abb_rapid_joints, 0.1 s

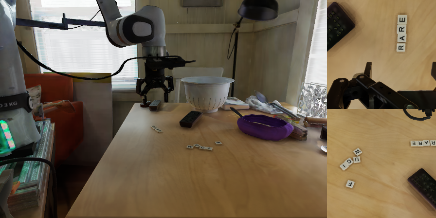R joints 5 11 3 -144 -4 156 -80, 466 69 97, 2 0 -100, -100 -3 -2, 87. Camera 165 -665 291, 40 88 -26, 91 -42 -1
MoveAbsJ [5.3,10.9,2.6,-143.9,-4.1,156.1,-79.7], vmax, fine, tool0;
g_MoveTo 87.4;

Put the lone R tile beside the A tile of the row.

MoveAbsJ [5.1,6.6,3.3,-145.4,-2.2,152.0,-80.4], vmax, fine, tool0;
g_MoveTo 87.5;
